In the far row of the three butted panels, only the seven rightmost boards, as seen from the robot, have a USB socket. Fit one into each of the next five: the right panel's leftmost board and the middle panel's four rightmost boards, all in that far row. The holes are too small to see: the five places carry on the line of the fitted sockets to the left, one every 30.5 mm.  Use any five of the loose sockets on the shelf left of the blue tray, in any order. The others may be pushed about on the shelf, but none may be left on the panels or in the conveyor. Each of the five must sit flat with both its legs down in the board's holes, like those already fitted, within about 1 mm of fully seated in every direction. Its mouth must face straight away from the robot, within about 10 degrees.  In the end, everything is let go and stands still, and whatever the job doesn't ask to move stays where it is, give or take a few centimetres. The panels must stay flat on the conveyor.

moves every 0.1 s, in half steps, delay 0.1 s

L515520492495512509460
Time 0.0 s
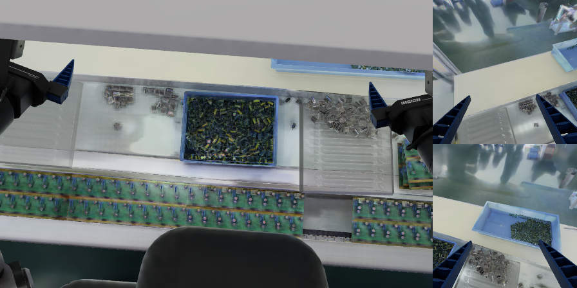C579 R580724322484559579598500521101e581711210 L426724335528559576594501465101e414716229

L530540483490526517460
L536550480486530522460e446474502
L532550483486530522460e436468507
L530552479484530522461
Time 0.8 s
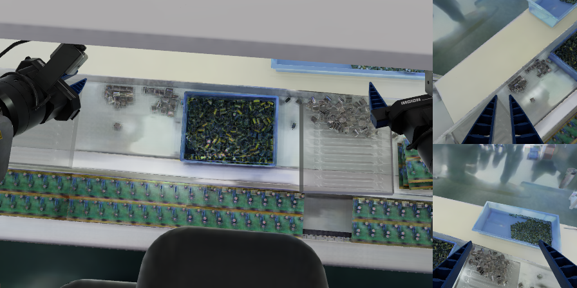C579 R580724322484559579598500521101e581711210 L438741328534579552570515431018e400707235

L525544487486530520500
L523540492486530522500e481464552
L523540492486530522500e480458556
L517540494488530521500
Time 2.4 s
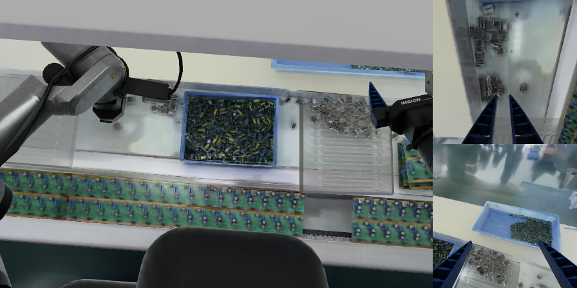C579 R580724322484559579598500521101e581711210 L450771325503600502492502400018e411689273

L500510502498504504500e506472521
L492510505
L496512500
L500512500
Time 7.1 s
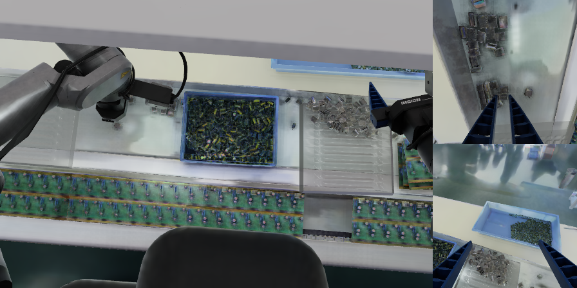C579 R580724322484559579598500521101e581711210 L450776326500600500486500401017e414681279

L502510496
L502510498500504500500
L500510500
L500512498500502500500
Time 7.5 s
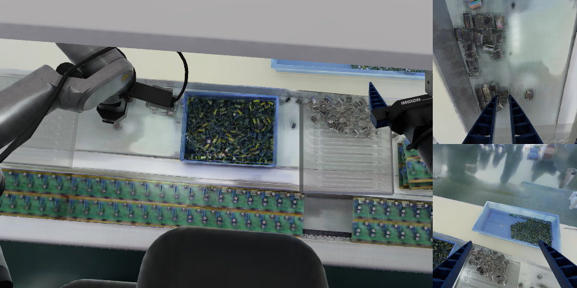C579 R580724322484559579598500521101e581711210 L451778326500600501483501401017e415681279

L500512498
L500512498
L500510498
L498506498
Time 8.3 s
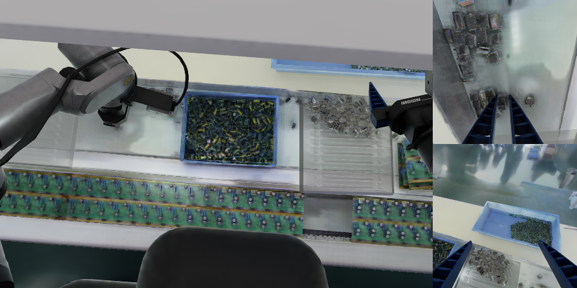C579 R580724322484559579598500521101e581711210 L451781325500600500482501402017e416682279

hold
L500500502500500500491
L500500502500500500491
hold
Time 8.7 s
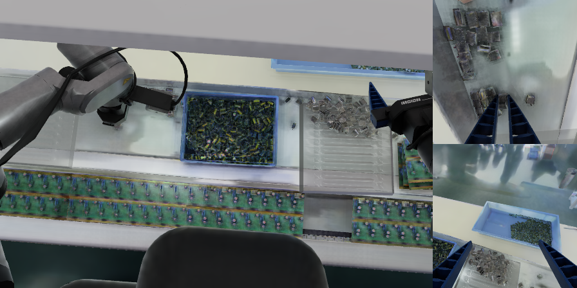C579 R580724322484559579598500521101e581711210 L450781325500600501482501402012e416682279

hold
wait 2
R476504486504492504500 L502486500500500500505
R451508471507484509500 L500472500
R444514464507482511500 L495462509501510488500
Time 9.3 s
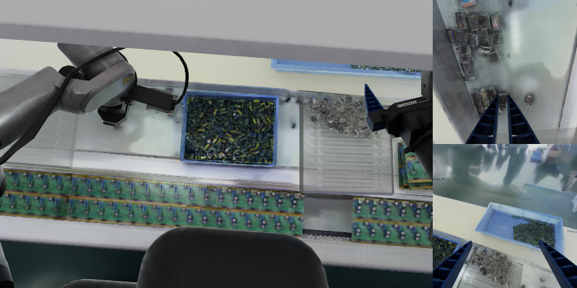C579 R576724320479557579597501525101e580712208 L451779325500600500482500402012e415681279

R446512465507484509500 L492456517502520476500
R446512465507484511460e487498453 L490456517501522472500
R442512466509482511460e487496455 L495458511501522472500
R446514465507482509460 L498460504503520472500
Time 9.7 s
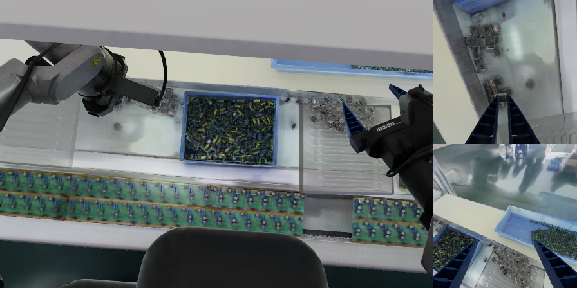C579 R564725314464549579592506538078e577712198 L450770327517598499467505406012e407677277

R446512467507482511460 L500460498503520472500
R447510471507482511467 L505460491505520471500
R449512471505482512484 L507460489507520471500
R449510473507482511500 L509462485507520471500
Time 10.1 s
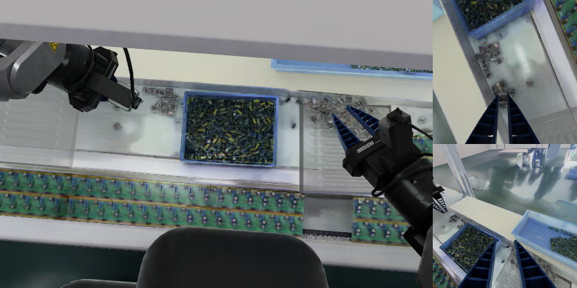C579 R553727307449541576585509552026e574712192 L452762327538593498454517413012e399675273

R449510473507482511500 L512462483507520469500
R449508475507482511500 L516464476509520469500
R451508477507482511500 L515464474511518471500
R451508477507482511500 L517466470511516471500
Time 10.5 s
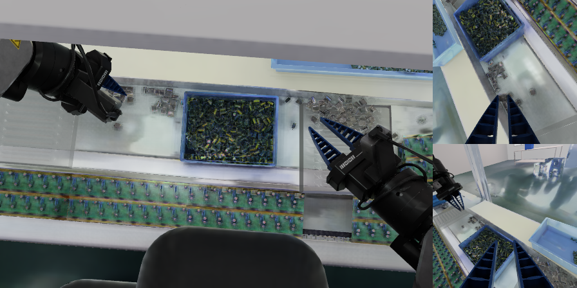C579 R542728302436532570576511564024e571712190 L455753322558582496446534423012e393676267

R452506479507480511500e502498500 L521466470513516470500
R452506481507480511500e506498503 L523468467513516470500
R454508481507482509500 L525468465513516470500
R454504483507480511500 L526470463513514470500
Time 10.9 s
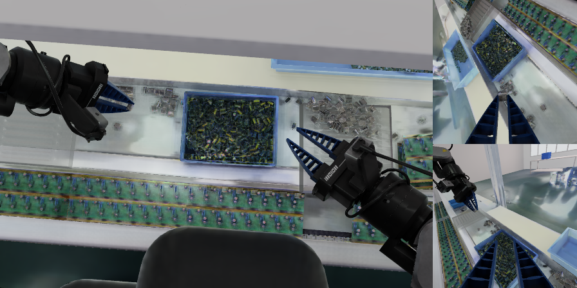C579 R533729298425522562566512574024e570712190 L461746316574567495446554435012e389679260

R454500485507480511500 L526470463515512470500e492534459
R457500488509482511500 L530472463517512470500e495538456
R454500487509480511500 L532472462517512468500
R457498488507480511500e517500524 L532474460517512470500
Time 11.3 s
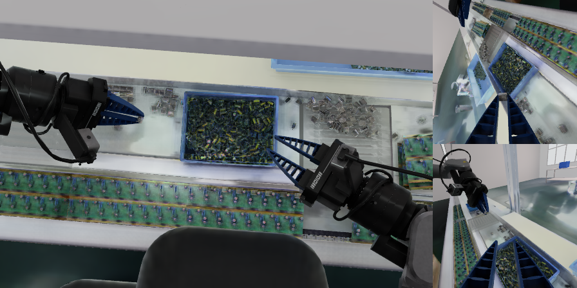C579 R524729294415513552553512584024e569714194 L467739309586550494454573449012e387685252

R457496490509480511500e523498528 L534474462517510470500
R461502490509480509500 L536476464519508470500
R459500490507480511500 L535478466519506468500
R461498494507480511500 L535478466519506468500
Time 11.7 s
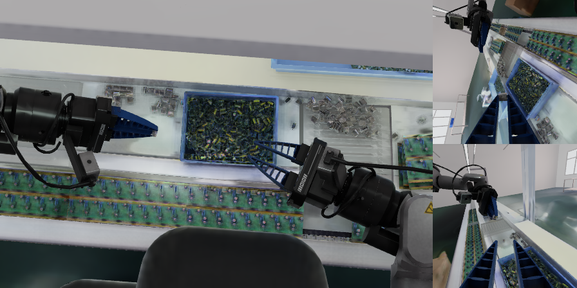C579 R515729292408503540540510591024e572715200 L475734301595531493469588464012e389692246

R461496494509480511500e514500543 L535480470519506470500
R462494498509482511500e521496544 L536482474519504470500
R463500496507480509500 L536484476521500468500
R465496496509480509500 L534486480519498468500
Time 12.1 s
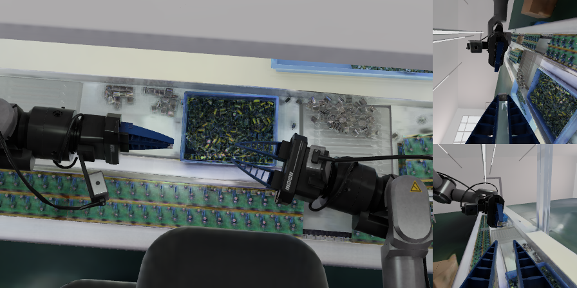C579 R507728291404493527526506596024e573715209 L483729295599509492489597480012e394701240

R468494499509482509500 L531488485517500472500
R478496500505488506500e516492539 L519492492510500483500
R480496502505490506500e522490536 L516494496510498485500
R482502498504488504500 L518494496512498483500e521512508
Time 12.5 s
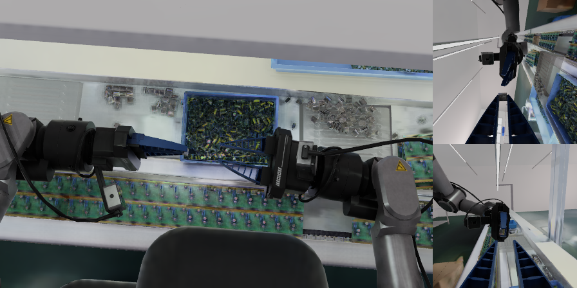C579 R502727290402486516516502599024e573715217 L488727292599493492507599492012e402707238

R482498500505488506500 L518496496510500483500e519508512
R486496501505492506500 L514500495507502489500
R486496501e514490519 L514498497501500494500
R486496501e521488512 L512498497
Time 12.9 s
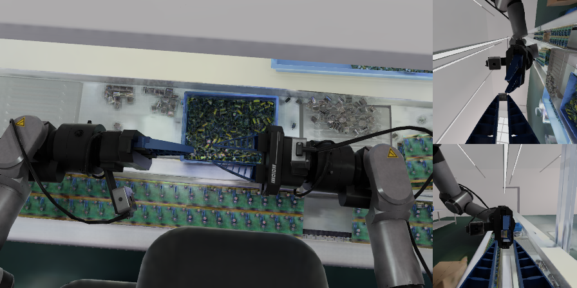C579 R499727290402482509509500600024e573714223 L491726292598483492517599499012e405709239

R488502497 L512498497e493494507
R488498499 L512500497e491492509
R488498499 L510500497
R492498499 L506498497
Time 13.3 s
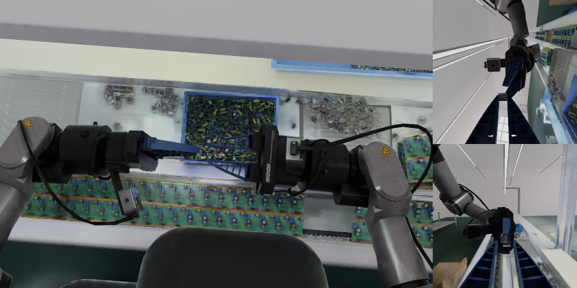C579 R497726291402482509509500600024e575713224 L494726291598482492518598498012e405709240

R496498498e511494505
Re511494505
hold
hold
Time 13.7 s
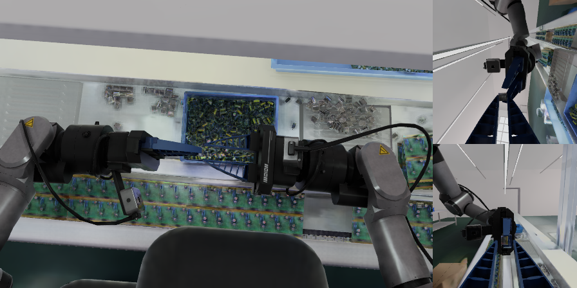C579 R496726290402482509509500600024e576713225 L494725291598482492518598499012e405709240

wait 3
R496498498
R492496499
R494498499
R494500499
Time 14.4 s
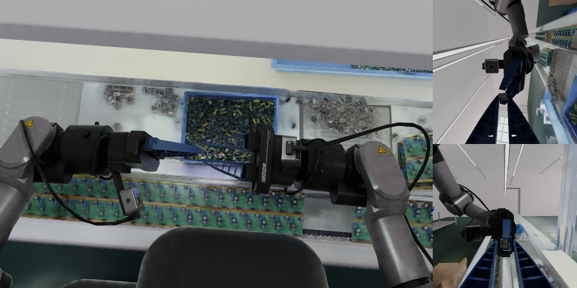C579 R495725290402482508509499600024e576713225 L494725291598482492518598499012e405709240

R490502499e511494505
R492502497498500500477e511494505
R498504496500498498477
R500500500500500498491
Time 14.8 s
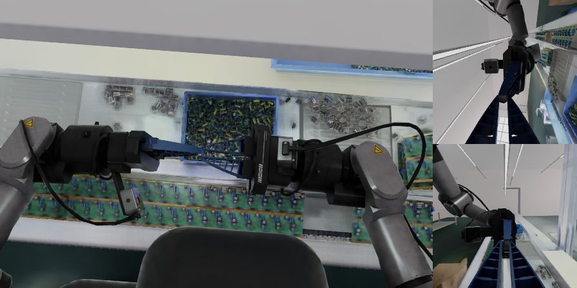C579 R494725290402482508509500600010e577712225 L494726291598482492518598498012e405709240

R500500500500500500493
R500500500500500500493
R502502500500500500493
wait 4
L500500502500500500514
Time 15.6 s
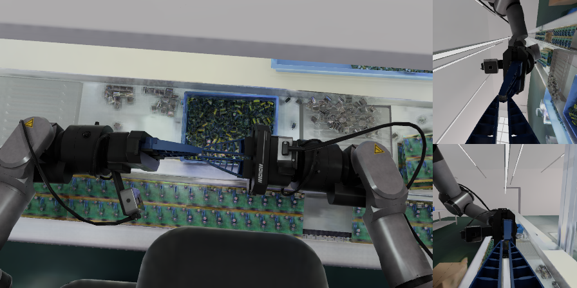C579 R494726290402483508508500600009e578712225 L494726291598482492518598498012e405709240

L500500502500500500506
hold
hold
hold
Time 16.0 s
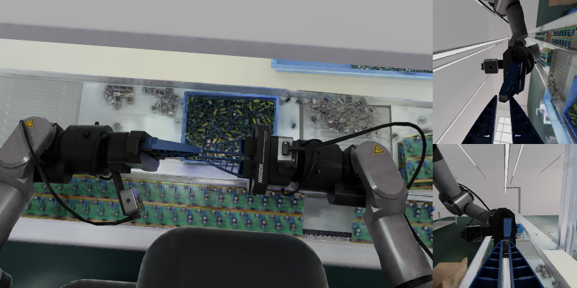C579 R494726290402483508508500600009e578712225 L494726291598482492517598498018e405709240

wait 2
R510504499497496488493 L484504502
R522508496496492476493 L468506501
R525514493497490470493 L459510508504500518500
R521518490497488470493 L455512513507500533500
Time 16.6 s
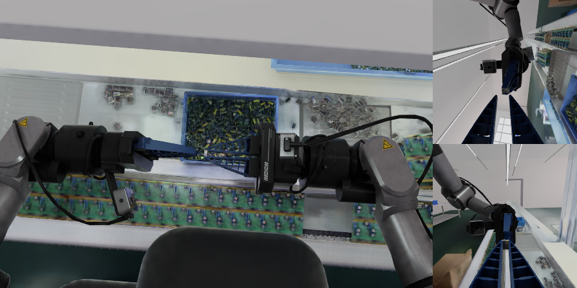C579 R497727290400494505505501600009e583709226 L490727291598485491515599498018e403707240

R515520490497488470493 L450512517510498537500
R513522491497490472493 L450516517510498539500
R509524489497490472493 L450520521508500539500
R507528487497488470493 L449520527508502537500
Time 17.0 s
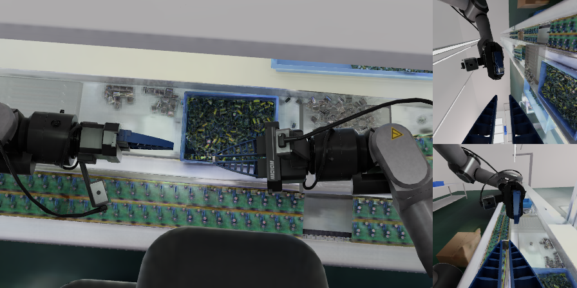C579 R500731288401515497498504600009e590703230 L480730295599513492488599504018e391697241

R503528488497488470493 L449522531510502537500
R499530488497490472492 L451526533508502539500
R497534486497490472493 L451528533508502539500
R495536486495488472492 L451528535508502539500
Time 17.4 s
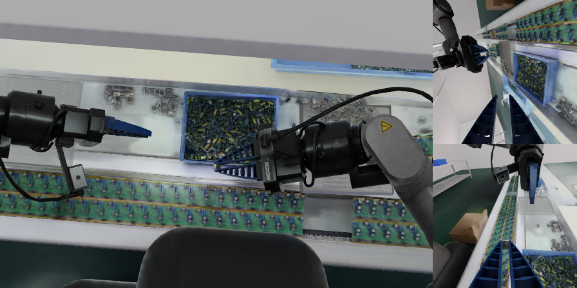C579 R501738285407535489491508599009e594697235 L469736302591540493460591509018e385687246

R491536487499492472493 L453532535508504539500
R491538489501496470492 L456534537508504537500
R489540487503500472492 L458536537508502537500
R485540490505504471493 L457538535508504539500
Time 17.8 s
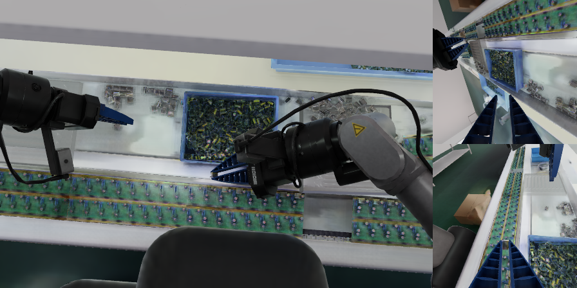C579 R499746283417554485490512599009e594694241 L459743309576565494436576514018e384679253

R485542488505506471492 L463540530506504540500
R483540488507504471493 L465540528506504538500
R481542490505504471493 L470542523506506538500
R475540493505504473493 L474544521506504538500e523506528
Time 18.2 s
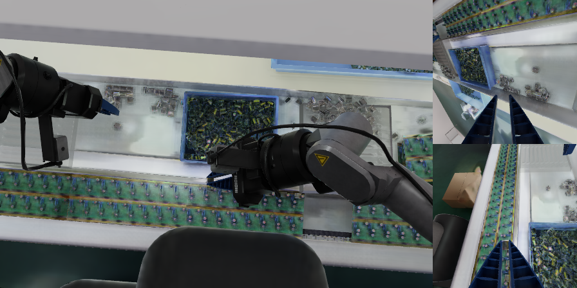C579 R497756282431572492498509600009e593693244 L451752315554584496417553518018e387675259

R473542493507504473493 L483548512506506538500e525512526
R475544493505502473493e452526521 L488548505506506538500
R473544495505502473493 L496550498504506538500
R474542499505506475493 L499550492504506536500
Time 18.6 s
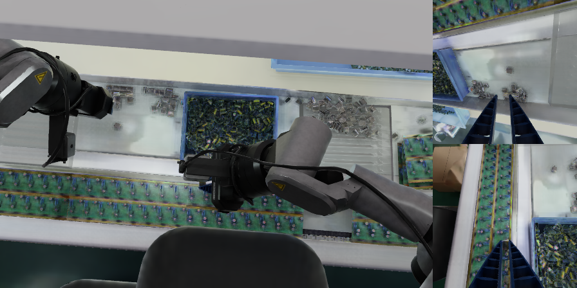C579 R493765282448585498504505600009e585696249 L446762318527596498406527522018e392677265

R479524496503502486492 L505530491502506520500
R486518497501500488492 L507522489501506514500
R490522505503504486492 L503526490502502518500
R486520501503502488493 L510528485500504516500
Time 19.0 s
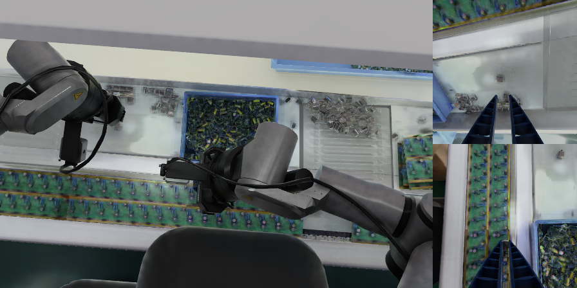C579 R490771282459591502507502600009e577699253 L446769317510600500403510524018e397679269

R490518499501500490492 L507520489501504514500
R492514499501502492493 L503516492501502512500e516494516
R494508499 L503510494501502506500e510488515
R496508498 L502508498
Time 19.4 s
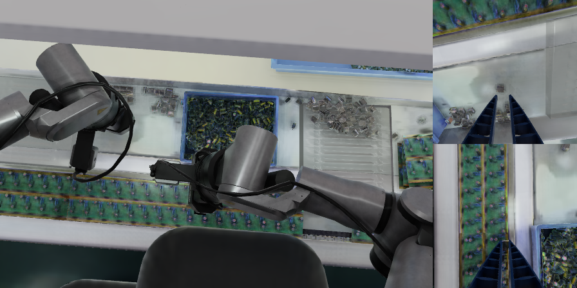C579 R489774283466594503509500600009e572700255 L447773315501600500403500525018e401680271

R498512500 L500510500
R498514498e499496506 L500512498
R498512496e499496506 L502514498
R502512498 L500514498
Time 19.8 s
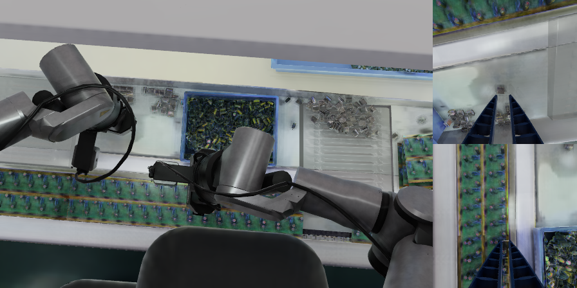C579 R488776282466594503509500600009e571700255 L447775315500600501403500526018e402680272

R502508500 L500510498e503494506
R500504498 L500504498e503492506
L498500500
hold
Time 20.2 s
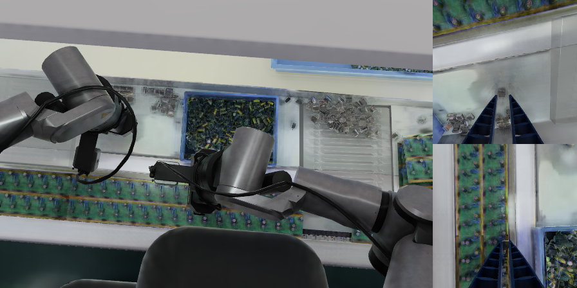C579 R488777283466594503509499600009e571700255 L447776314500600500403500526018e402680273

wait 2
R502506496
R506508495
R510510495
R510510497
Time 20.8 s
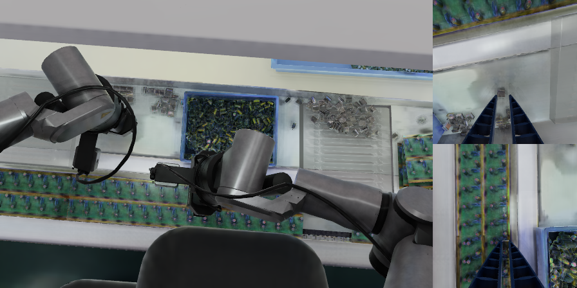C579 R489778282466594503509500600009e571701255 L447776315500600501403500526018e402680273

R506506497
R504502500
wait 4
R502504502
R504510502
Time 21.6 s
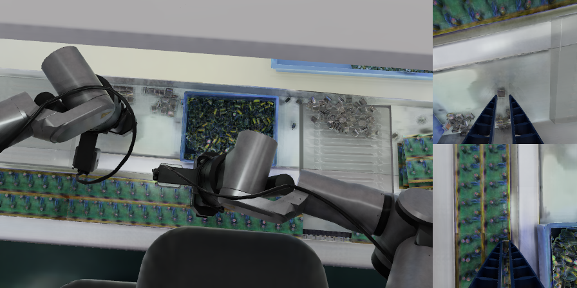C579 R490779282466594503509500600009e572701254 L447776315500600501403500526018e402680273

R504512502
R502510500
R500508500
R498506498
